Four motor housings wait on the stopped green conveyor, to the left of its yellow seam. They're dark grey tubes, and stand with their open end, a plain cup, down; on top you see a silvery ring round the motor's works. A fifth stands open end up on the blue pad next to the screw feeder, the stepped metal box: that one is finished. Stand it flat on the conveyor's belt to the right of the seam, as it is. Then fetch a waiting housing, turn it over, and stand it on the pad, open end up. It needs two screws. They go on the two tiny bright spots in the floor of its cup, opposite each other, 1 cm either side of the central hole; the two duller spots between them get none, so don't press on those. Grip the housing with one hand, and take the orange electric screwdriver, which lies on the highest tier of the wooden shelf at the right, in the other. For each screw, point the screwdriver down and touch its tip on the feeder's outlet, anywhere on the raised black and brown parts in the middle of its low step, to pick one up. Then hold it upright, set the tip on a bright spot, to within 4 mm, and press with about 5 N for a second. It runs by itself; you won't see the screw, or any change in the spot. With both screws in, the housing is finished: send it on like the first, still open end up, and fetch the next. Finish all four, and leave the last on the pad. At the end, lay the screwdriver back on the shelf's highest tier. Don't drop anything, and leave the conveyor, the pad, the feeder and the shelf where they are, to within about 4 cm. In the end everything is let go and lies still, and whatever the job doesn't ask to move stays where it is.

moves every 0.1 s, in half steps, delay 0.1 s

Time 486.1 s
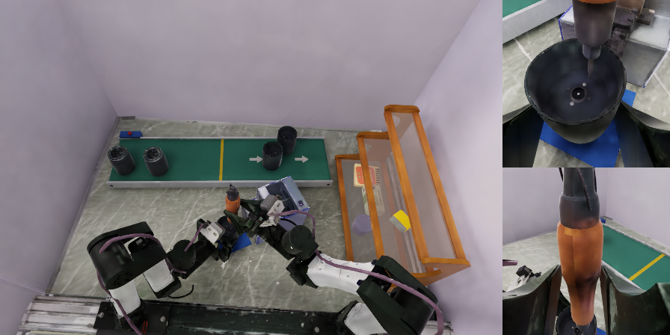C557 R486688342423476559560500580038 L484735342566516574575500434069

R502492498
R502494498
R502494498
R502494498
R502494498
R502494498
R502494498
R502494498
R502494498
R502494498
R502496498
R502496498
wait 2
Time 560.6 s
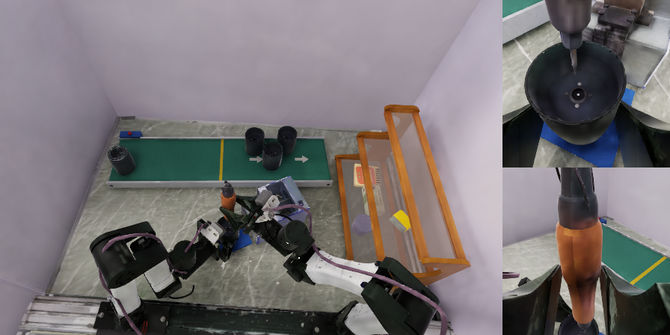C557 R484685343422478559560500580037 L485735341565515574575500434069

R561410476521506523490
R576456491515512515490
R560498504506512506490
R569532516498518500490
R571546520496520496490
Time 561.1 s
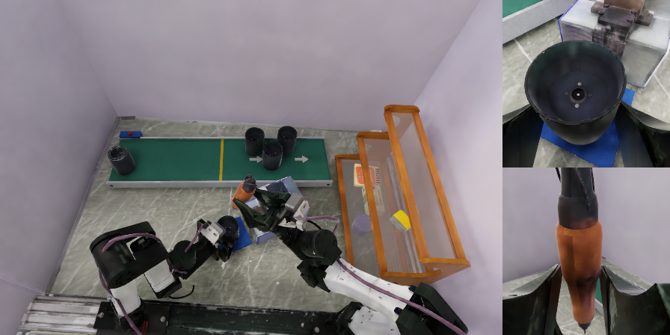C557 R494663337429455555562497578037 L485735341565515574575500434069

R576560525492524495490
R578562527492524495490
R542574531485518491490
R512594535479510485490
R490604535475506484490
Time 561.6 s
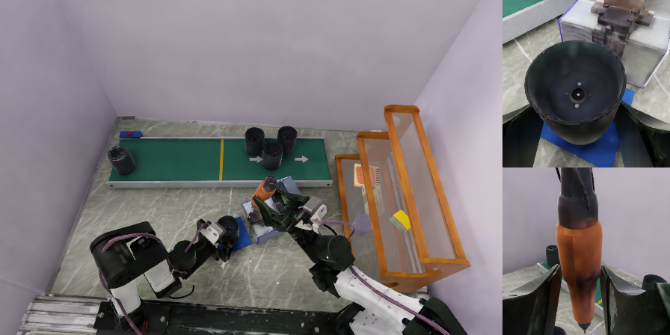C557 R507667341436456563571497570037 L485735341565515574575500434069

R484614539473504480490
R490608531475504482490
R497598518479504485490
R505584510481504487490
R506580506483504487490
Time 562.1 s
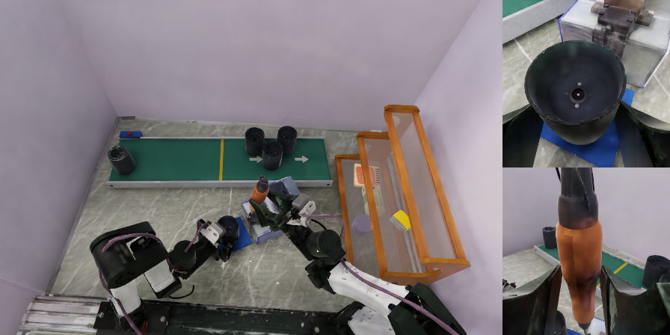C557 R504678344433467567571499570037 L485735341565515574575500434069

R506566506485504491490
R506558506487504491490
R506554508488504493490
R505552508488504493490
R508522505496504498490
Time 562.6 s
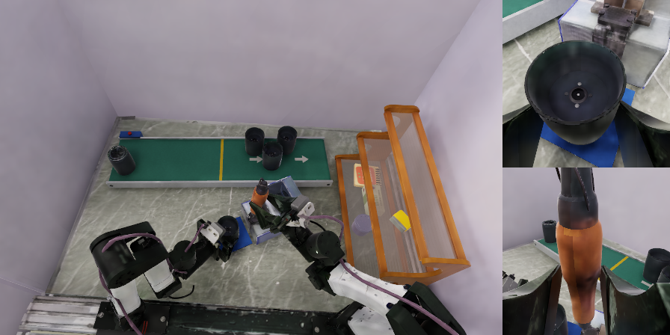C557 R504681344433469567571499570037 L485735341565515574575500434069

R512492503502504504490
R518462497509504509490
R525432490515504513490
R503428478515498515490
R474434468513490513490
